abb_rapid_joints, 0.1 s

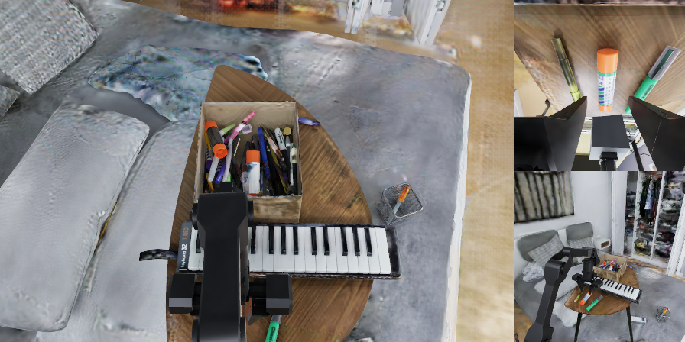R joints 10 126 103 -82 0 3, 351 66 58, -27 -4 -96, 12 -99 0, 50. Camera 152 -6 802, 55 8 -83, 13 -99 -1
MoveAbsJ [10.3,126.3,102.7,-82.3,-0.5,3.3], vmax, fine, tool0;
g_MoveTo 50.0;

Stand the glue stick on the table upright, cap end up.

MoveAbsJ [10.4,126.4,102.4,-81.8,-0.2,3.5], vmax, fine, tool0;
